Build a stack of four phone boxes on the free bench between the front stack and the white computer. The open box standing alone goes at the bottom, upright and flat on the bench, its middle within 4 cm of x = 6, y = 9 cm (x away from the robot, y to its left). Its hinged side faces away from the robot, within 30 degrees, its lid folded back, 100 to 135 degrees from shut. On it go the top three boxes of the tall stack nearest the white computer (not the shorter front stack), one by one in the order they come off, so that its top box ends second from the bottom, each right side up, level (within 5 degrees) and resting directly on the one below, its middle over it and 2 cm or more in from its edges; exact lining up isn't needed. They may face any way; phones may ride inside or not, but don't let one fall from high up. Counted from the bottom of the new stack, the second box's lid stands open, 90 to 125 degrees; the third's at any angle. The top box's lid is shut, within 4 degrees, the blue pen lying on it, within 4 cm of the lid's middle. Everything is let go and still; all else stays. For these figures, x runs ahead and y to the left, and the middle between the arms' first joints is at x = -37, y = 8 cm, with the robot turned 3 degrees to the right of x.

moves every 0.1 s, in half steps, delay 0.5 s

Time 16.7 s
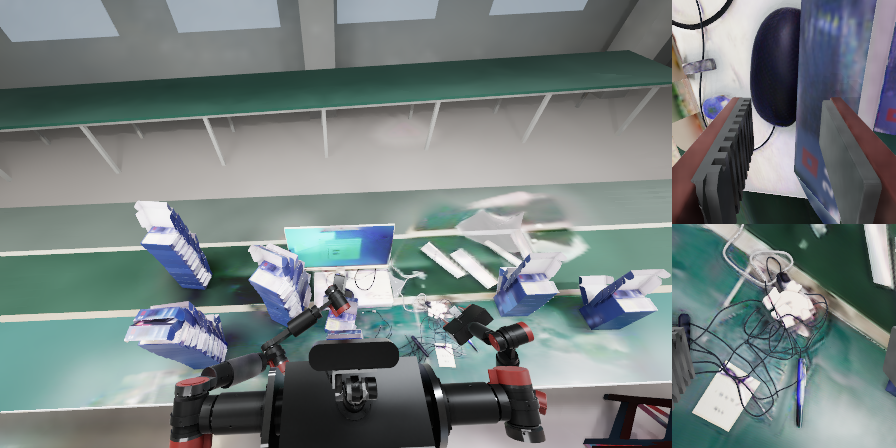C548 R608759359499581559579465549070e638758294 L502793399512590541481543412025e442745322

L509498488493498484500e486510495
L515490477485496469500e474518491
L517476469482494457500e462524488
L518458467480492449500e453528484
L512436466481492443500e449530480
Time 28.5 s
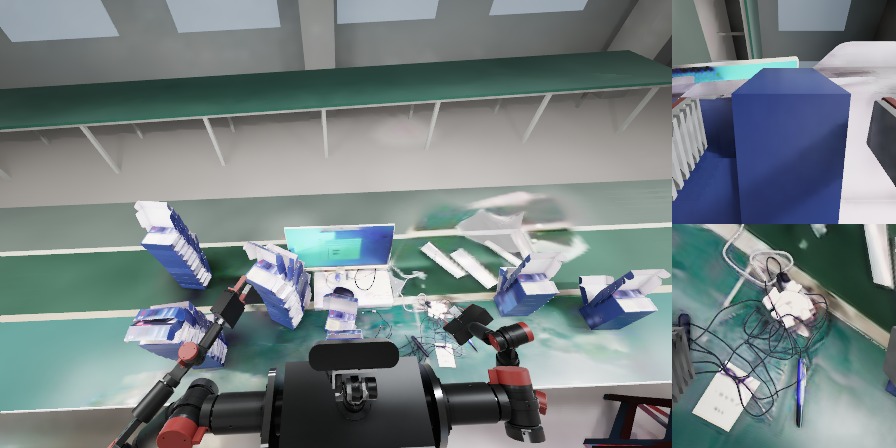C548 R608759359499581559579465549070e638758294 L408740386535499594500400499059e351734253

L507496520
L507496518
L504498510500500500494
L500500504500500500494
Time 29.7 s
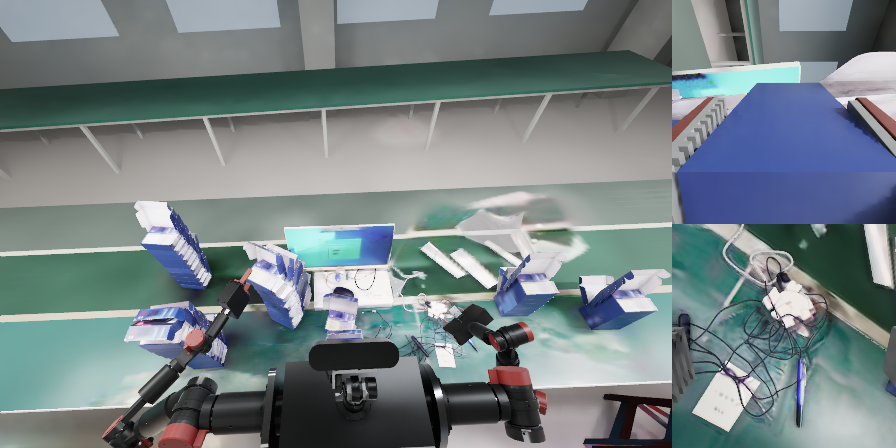C548 R608759359499581559579465549070e638758294 L411740394535500594501400499042e348733264

L500500500500500500488
L500500500502500500494
L502500500500500500488
L500500500500500500494e496494504
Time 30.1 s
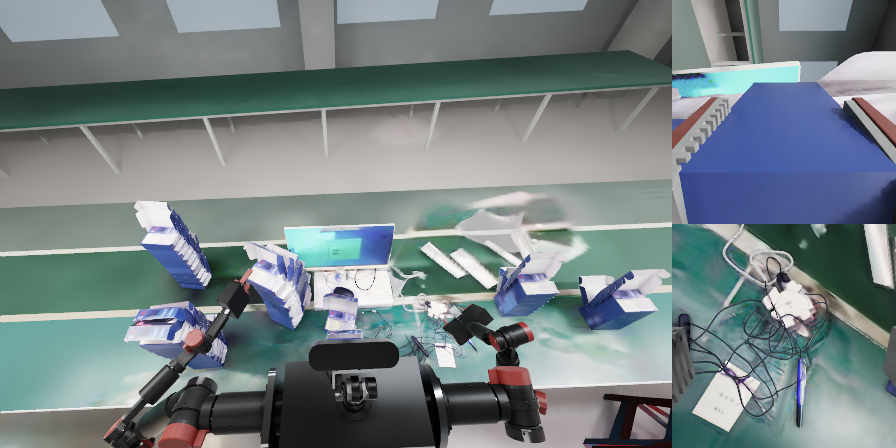C548 R608759359499581559579465549070e638758294 L411740394535500594501400500039e349734264

L500500500500500500494
L500500500500500500494
L500500500500500500504
hold
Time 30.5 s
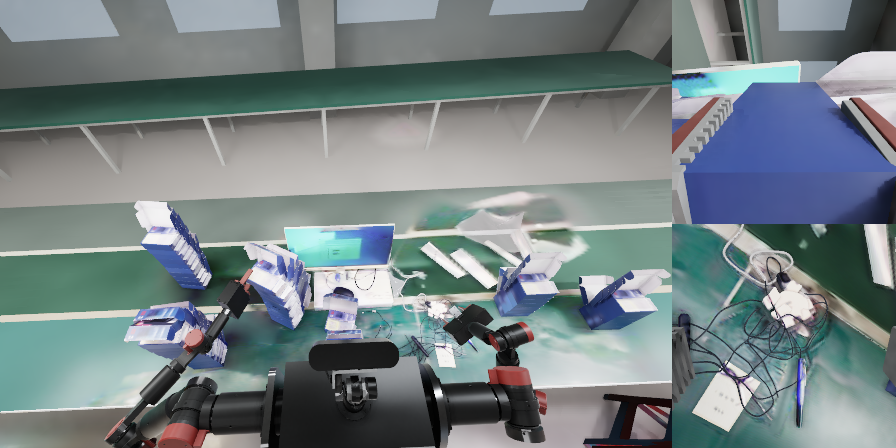C548 R608759359499581559579465549070e638758294 L411740394535500594501400500038e349734263

hold
L500492498
L500486498
L496484494
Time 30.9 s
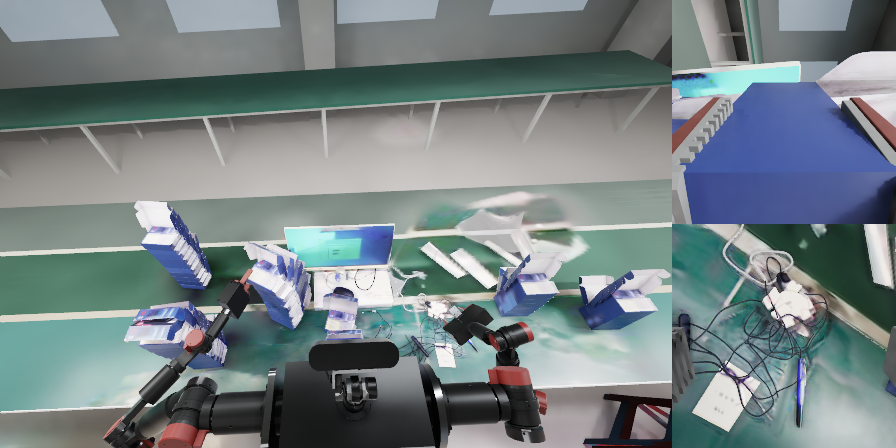C548 R608759359499581559579465549070e638758294 L411740394535500594501400499038e349733264

L494480490
L493478486
L493480486e493482484
L496488490e497492488
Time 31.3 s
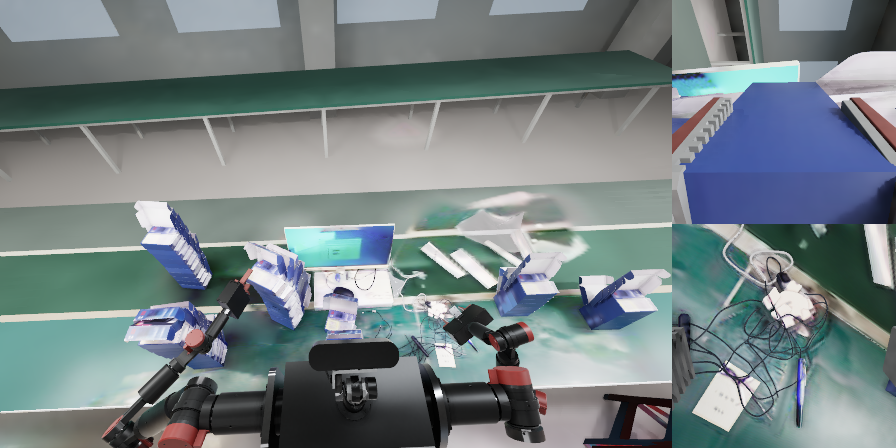C548 R608759359499581559579465549070e638758294 L411739394535500594501400499038e347731264

L494486490
L493480486
L497486488
L498498496
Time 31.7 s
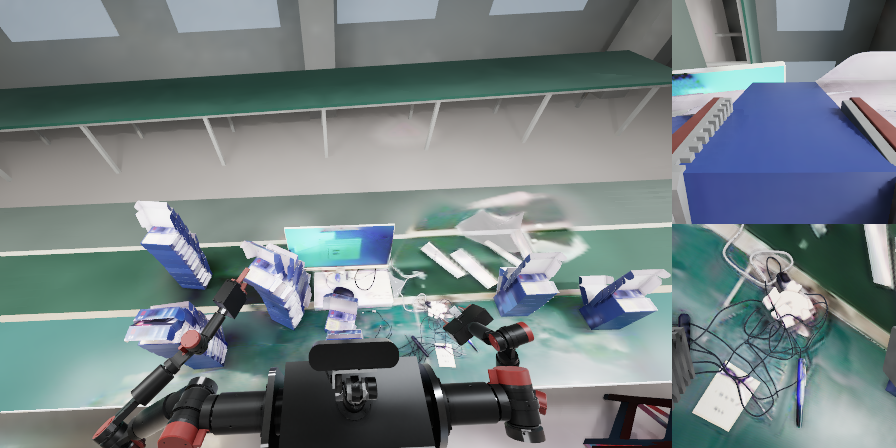C548 R608759359499581559579465549070e638758294 L409734392534499594501400499038e345727262

hold
hold
hold
hold
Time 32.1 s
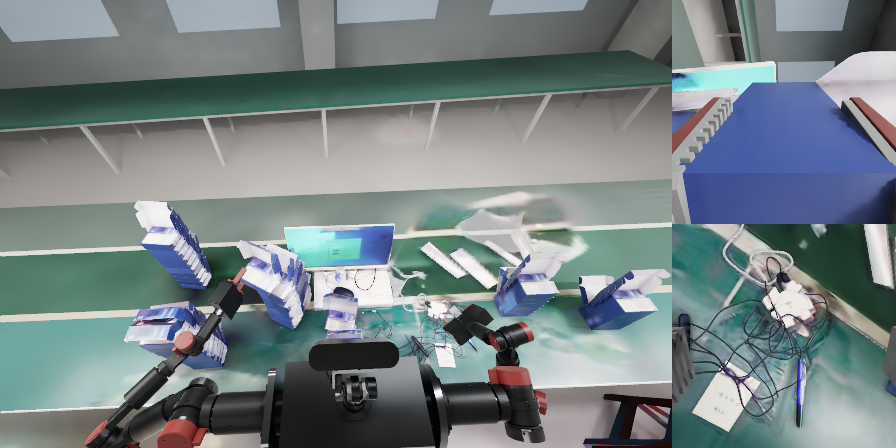C548 R608759359499581559579465549070e638758294 L408730389535499594501400499038e344725260

L532500491500510500500e500502506
L606500465500532502500e495500522
L674496426500556502500e490494538
L693488393500566502500e490488546
L661482385502560500500e490488542
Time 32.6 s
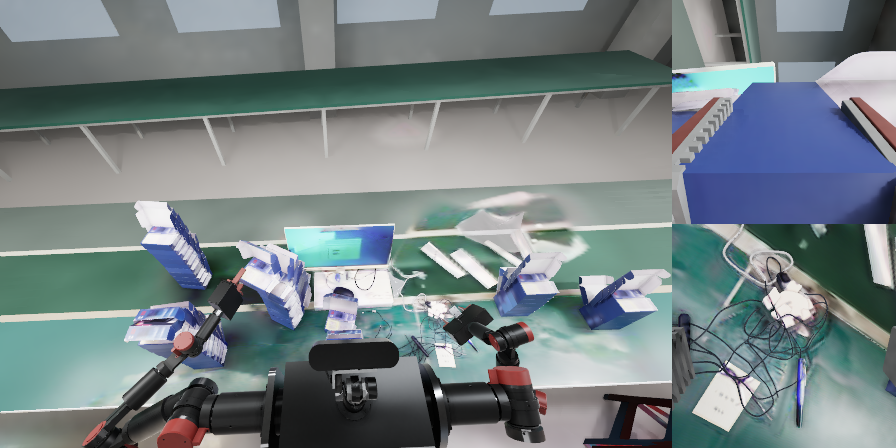C548 R608759359499581559579465549070e638758294 L408730389534500594501400499038e344724261

L598484418502538498500e495492526
L535494470502514500500e497494512
L504500496
hold
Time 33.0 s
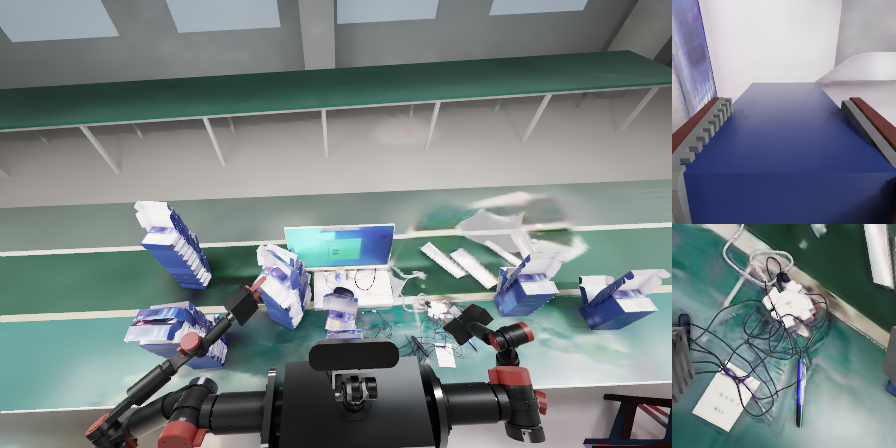C548 R608759359499581559579465549070e638758294 L440730374566501575503400499038e343723266

hold
hold
hold
L502500504500496500500e502504502
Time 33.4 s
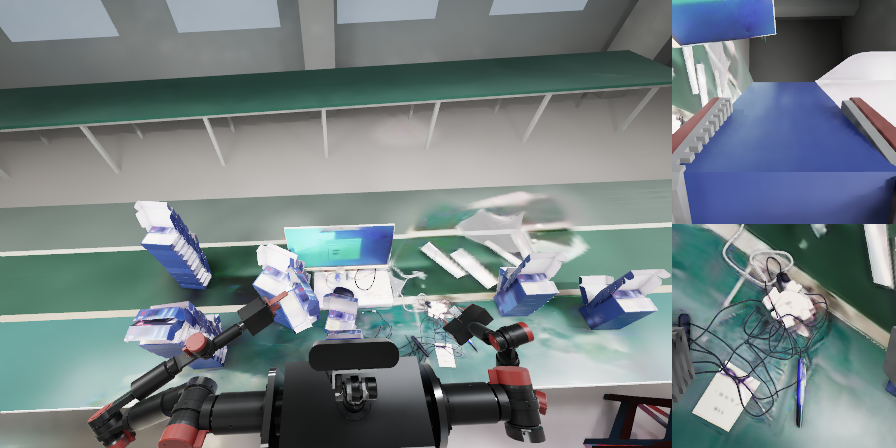C548 R608759359499581559579465549070e638758294 L453728364578500563502400498038e342722270

L503502514502488494500e514530499
L509504524505480488500e534566492
L519510527505474488500e552586496
L533512524500474490500e570598501
L551510516498478490500e584600506
L568506505494484492500e591592514
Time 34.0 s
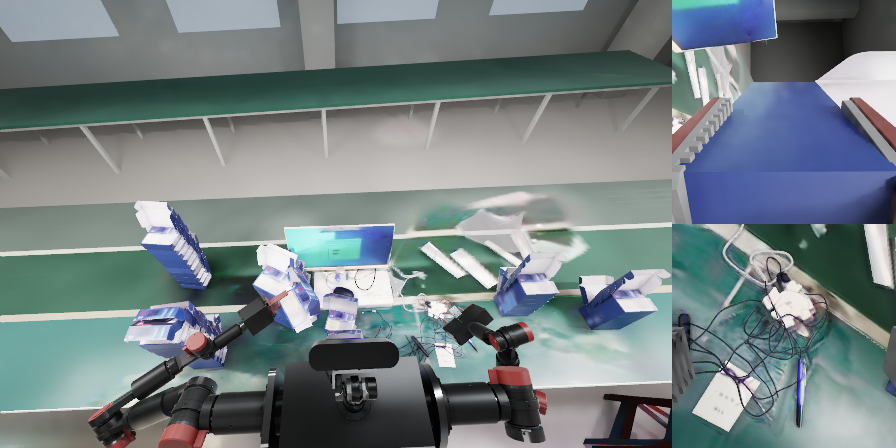C548 R608759359499581559579465549070e638758294 L453729365575498566500400497038e345727270

L572498497496490496500e589576518
L566494491496496496500e573554517
L542494492e546530512
L516496497e518510505
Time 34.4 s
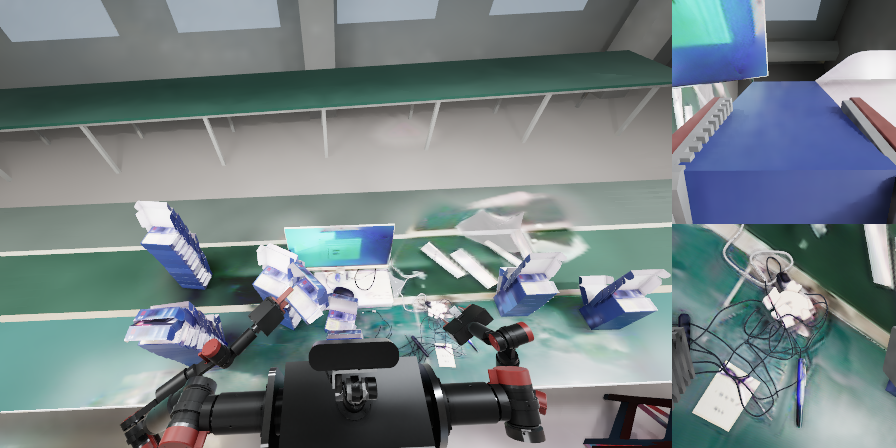C548 R608759359499581559579465549070e638758294 L460732370561493579494400495038e357744270

hold
hold
hold
hold
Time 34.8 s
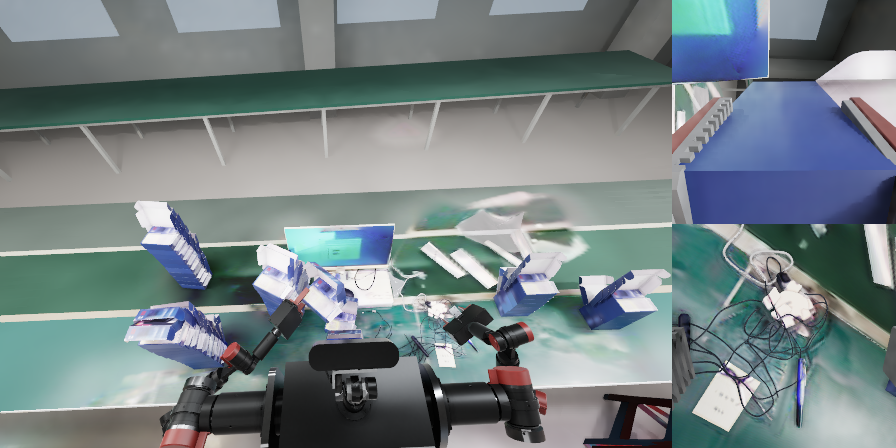C548 R608759359499581559579465549070e638758294 L473732368558494582492400498038e371756272

L502504502e502502500
L508514510504500504500e514508497
L513530523506498508500e531518489
L519546533506498508500e547524484
L520558541508496508500e559528479
L518570547508494508500e573530473
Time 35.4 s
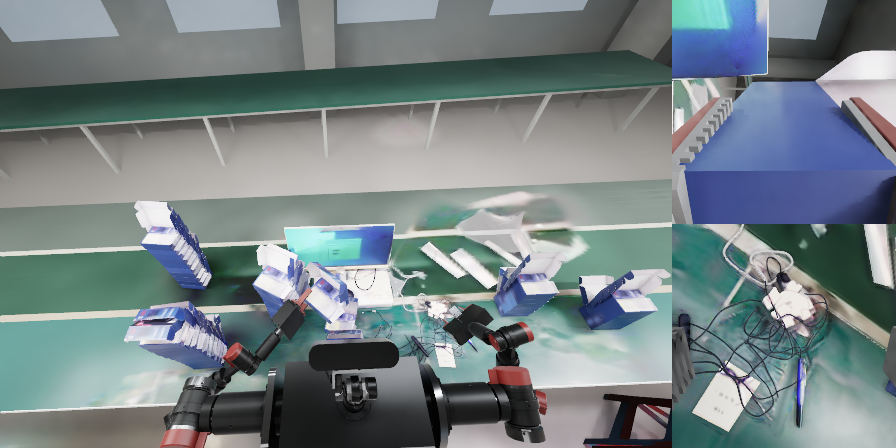C548 R608759359499581559579465549070e638758294 L474732368557494582493400498038e374758273

L514582551506492508500e583528470
L508590550504490504500e594524468
L502596546502488500500e600520468
L494602538498484498500e606512469
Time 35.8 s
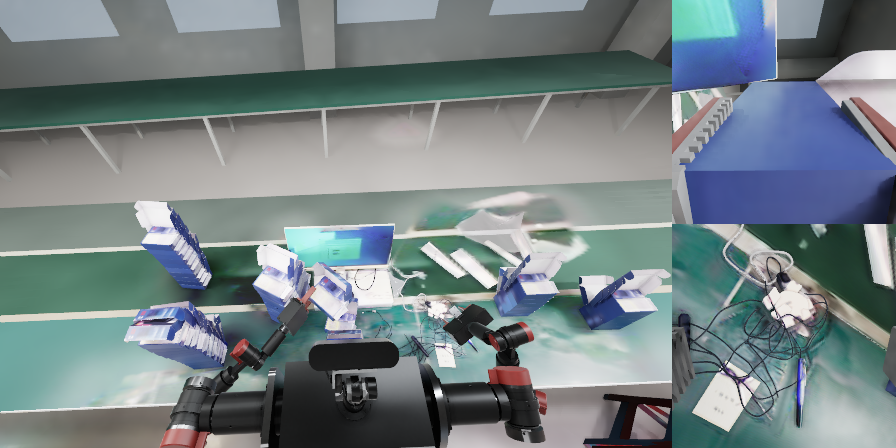C548 R608759359499581559579465549070e638758294 L477741376556493582500400491038e383762270

L489604528496480496500e608504469
L487604513496478496500e605496475
L486602499492476490500e601490479
L489594485492474490500e595484480
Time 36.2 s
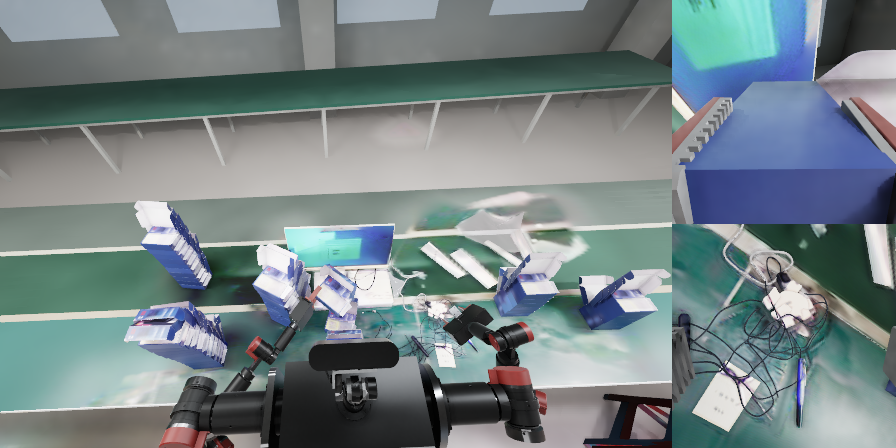C548 R608759359499581559579465549070e638758294 L479761387551492586507401487038e402767264

L493584476492474492500e585480486
L495572472490476492500e573480489
L497558470490480494500e558480493
L499542474494484496500e542484494
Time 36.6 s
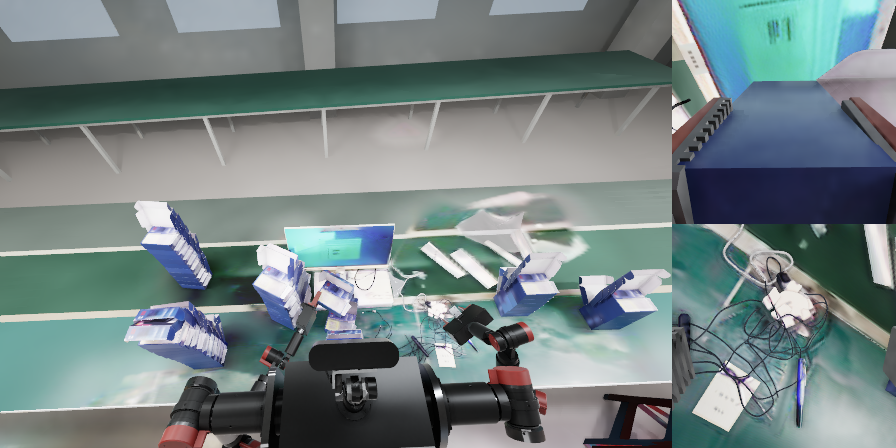C548 R608759359499581559579465549070e638758294 L476784390536494593506401491038e424767258

L501524484496490498500e524490499
L500508496e508496498
L500500500
hold
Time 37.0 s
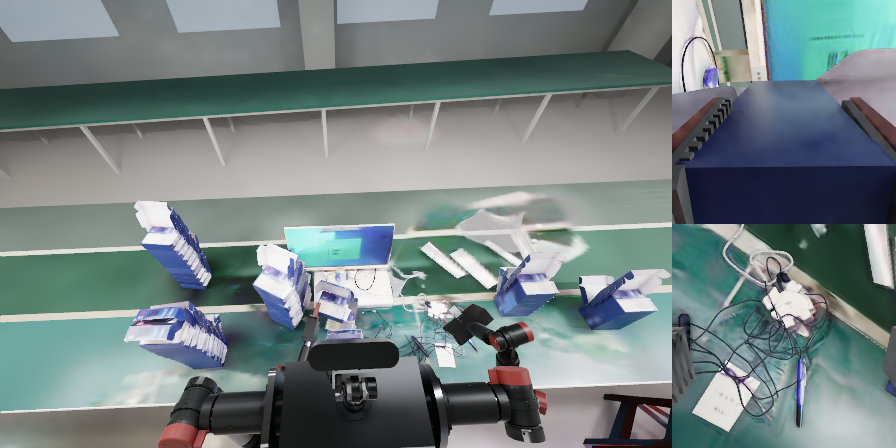C548 R608759359499581559579465549070e638758294 L475800384519498598502400498038e439764255

hold
hold
L502510498
L502522494496500500500
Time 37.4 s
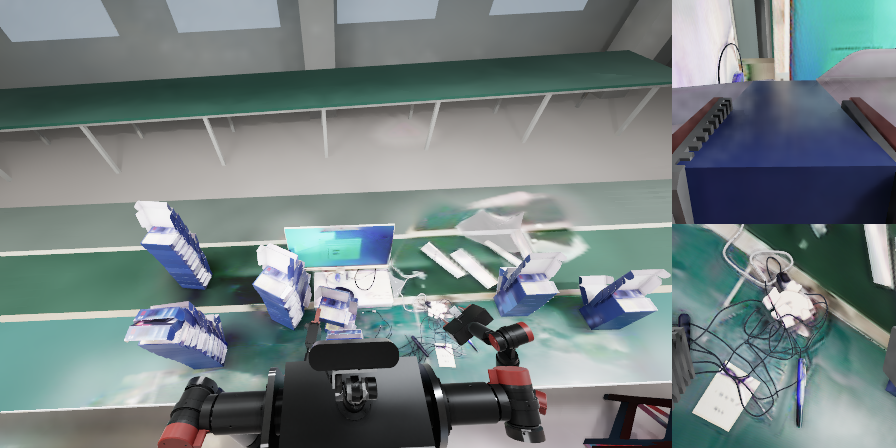C548 R608759359499581559579465549070e638758294 L475804382514501599501400501038e444762255

L502522496
L502522496498500500500e522492507
L502522496496500502500e528488507
L504520496
L504520496498502500500
L502518498
L500516496498500500500e520492507
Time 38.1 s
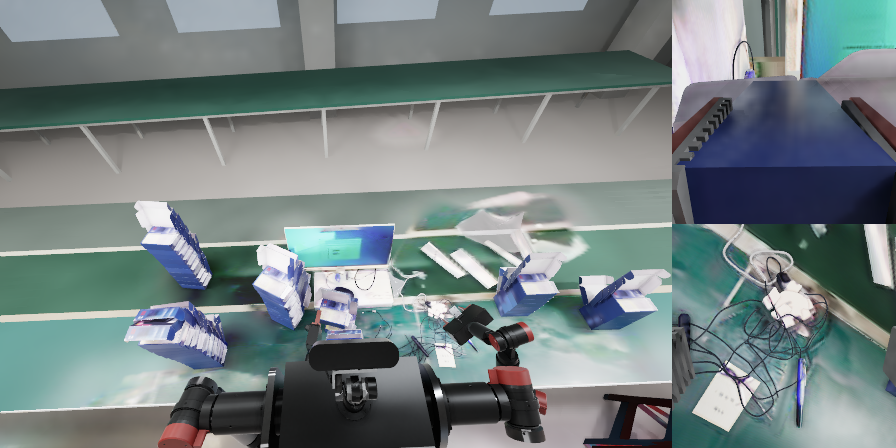C548 R608759359499581559579465549070e638758294 L476809380514503599500400503038e445762256

L500514498e524490505
L502510498
L502506498498500500500
L502510498
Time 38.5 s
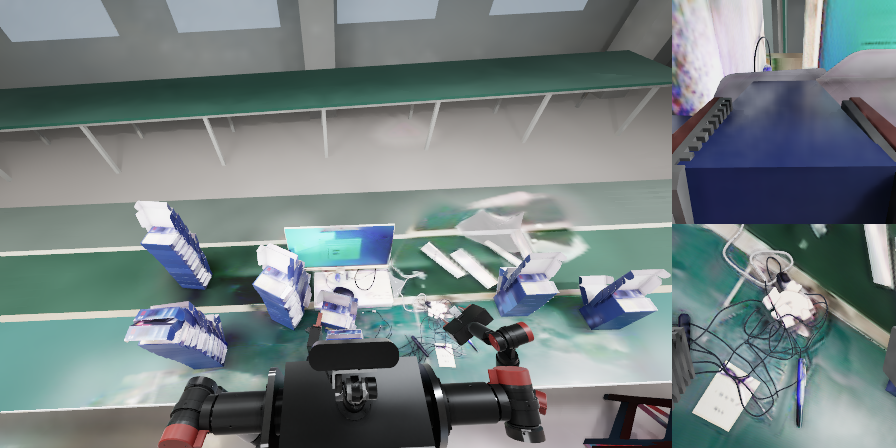C548 R608759359499581559579465549070e638758294 L477813380515505599501400505038e448761258

L502510498
L500508498498500500500
L500508500
L502508500
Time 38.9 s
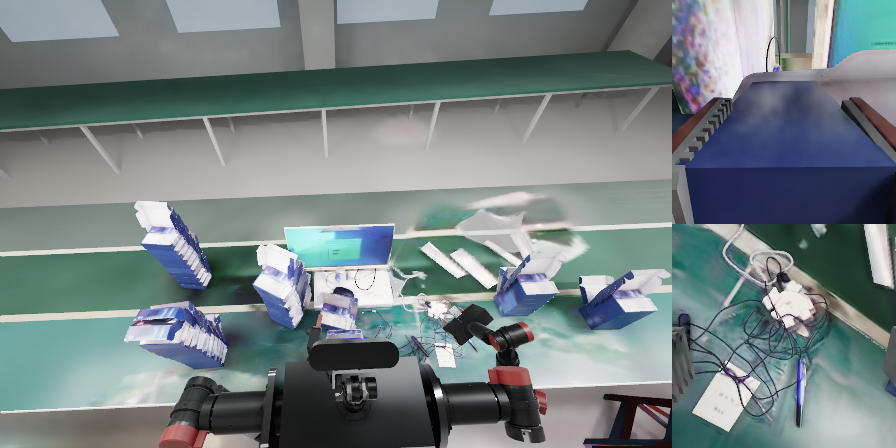C548 R608759359499581559579465549070e638758294 L476815379515506599502400506038e450760259

L500506500498500502500
L500506498
L500504498
L500502500
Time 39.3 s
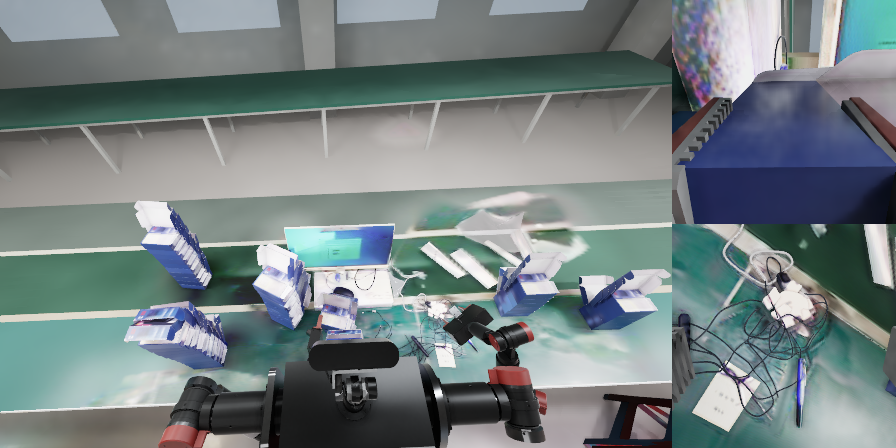C548 R608759359499581559579465549070e638758294 L477817379515507599501400507038e450760260

L500504500
L502506502498500500500
L502506502
L500506500496500500500
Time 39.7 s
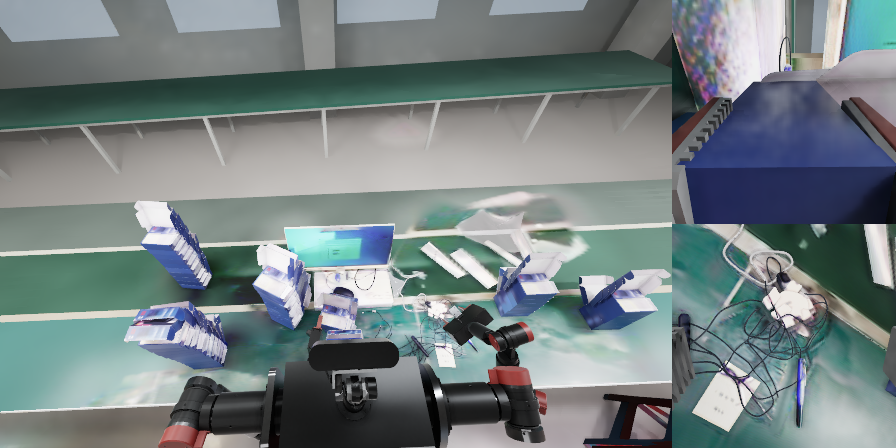C548 R608759359499581559579465549070e638758294 L477819378515509599502400508038e450760260

L500504500
L500504500
L500506502498500500500
L500506500
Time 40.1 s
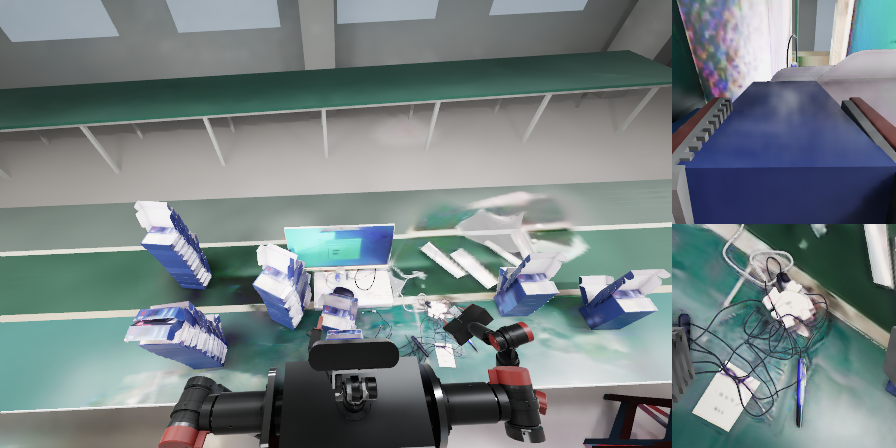C548 R608759359499581559579465549070e638758294 L477820378515510598502400509038e450760261

L500504500498500502500
hold
hold
hold
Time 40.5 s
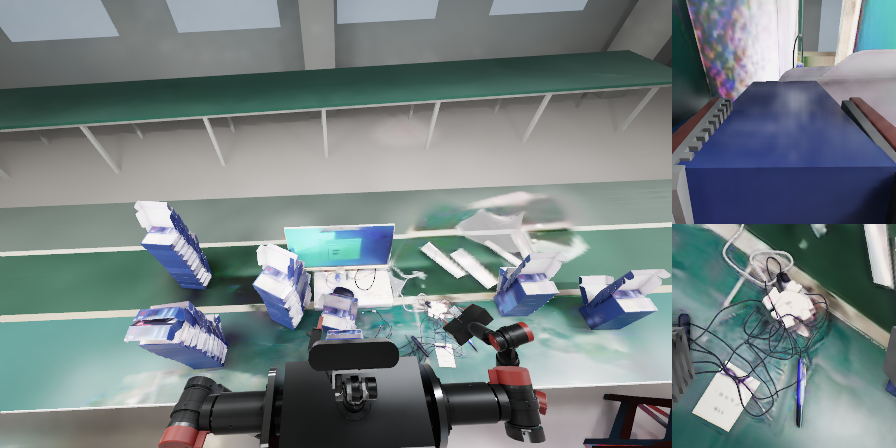C548 R608759359499581559579465549070e638758294 L477821379515512598502401511038e450760261

hold
L500502500498500500514
L500504500496500500510
L500504498496500500513
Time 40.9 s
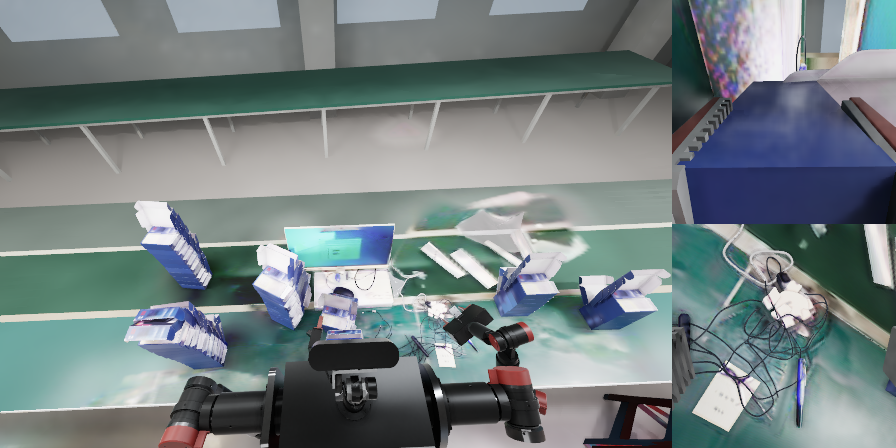C548 R608759359499581559579465549070e638758294 L477821379515512598503401512038e450760261

L502504498494500500509
L502506500494500502516
L500506500494500502512
L500504500
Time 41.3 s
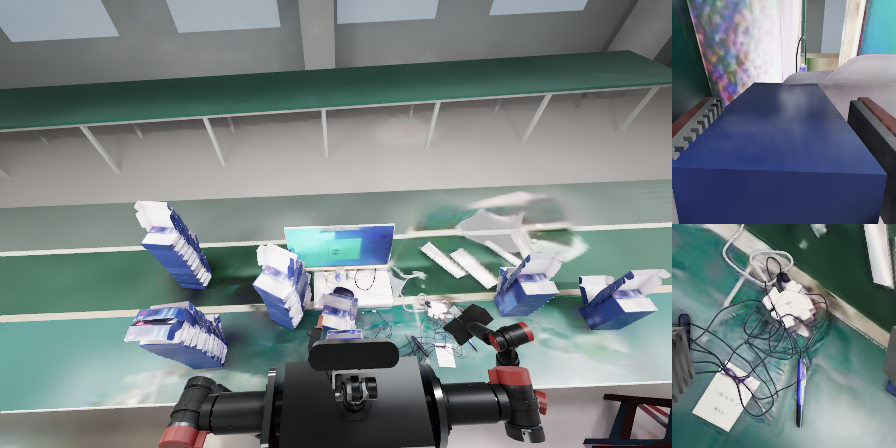C548 R608759359499581559579465549070e638758294 L477821380515513598503401513050e450760261

L500504498496500500500
L499502488
L497502474
L497502474
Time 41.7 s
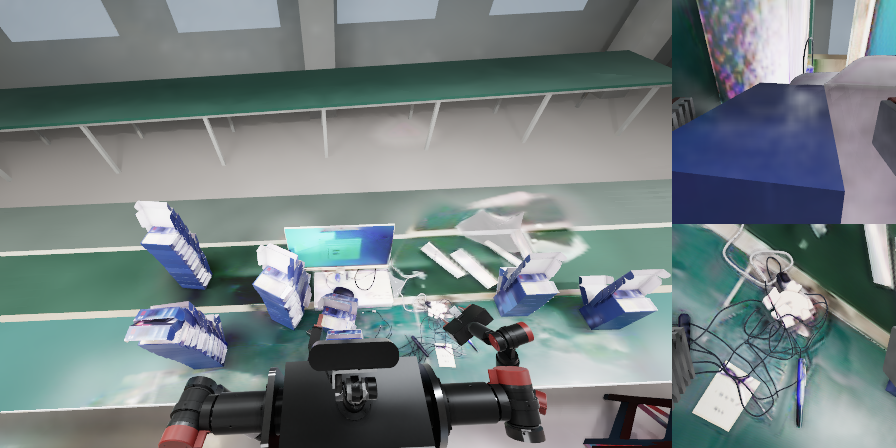C548 R608759359499581559579465549070e638758294 L477822380514517598503401517070e451760259

L495502476
L495502474
L497502474
L497498476
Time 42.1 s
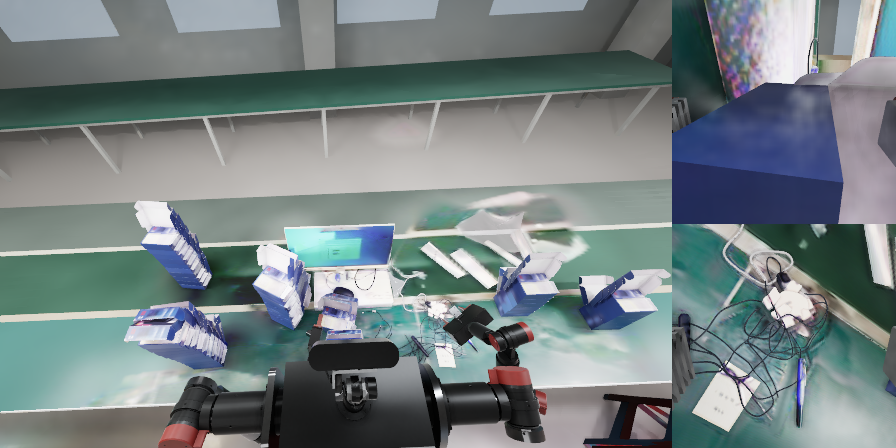C548 R608759359499581559579465549070e638758294 L477822377514518597503402518070e451759257

L497494476
L497496478
L497490482502500500494
L497482484502500500494
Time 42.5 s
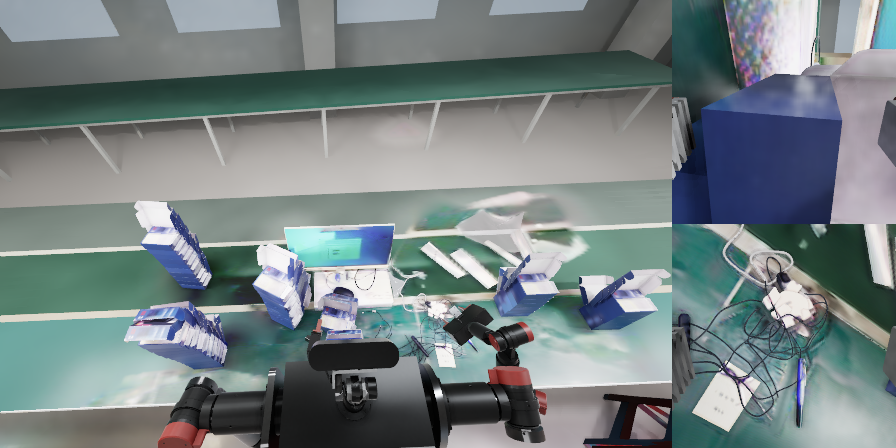C548 R608759359499581559579465549070e638758294 L476822372514518597503402518070e451758252

L499482486502500500488
L501480488506500500488
L498476490510500498488
L498478492508500498488
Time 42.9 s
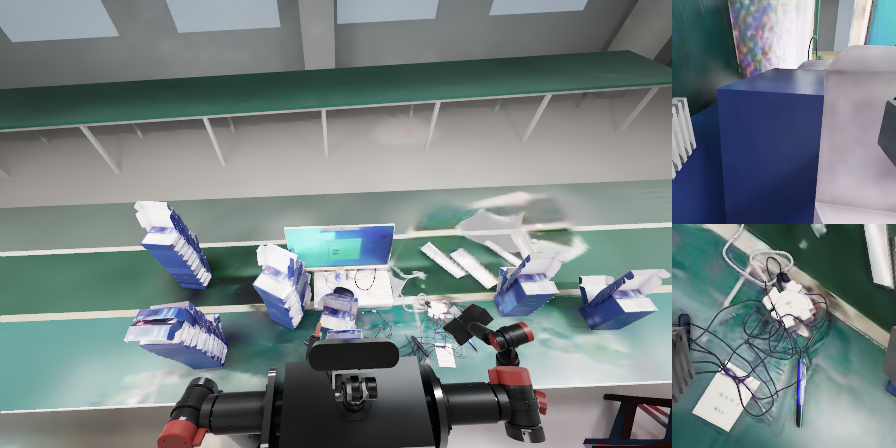C548 R608759359499581559579465549070e638758294 L475820367514518597503402517067e451757247

L498478494508500498488
L498476492510500498488
L498478492508500498488
L500490496502500500488
